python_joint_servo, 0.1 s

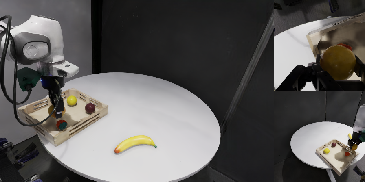R joints -7 -2 16 -158 0 155 28, 382 55 121, -2 -1 -100, 32 95 -2, 54. Camera 107 -479 532, 75 48 -46, 58 -80 12
arm.servo_j([-0.120, -0.030, 0.271, -2.757, 0.003, 2.705, 0.487])
arm.gripper.move(0.054)

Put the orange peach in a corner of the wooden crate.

arm.servo_j([-0.035, 0.023, 0.371, -2.670, -0.014, 2.685, 0.756])
arm.gripper.move(0.015)
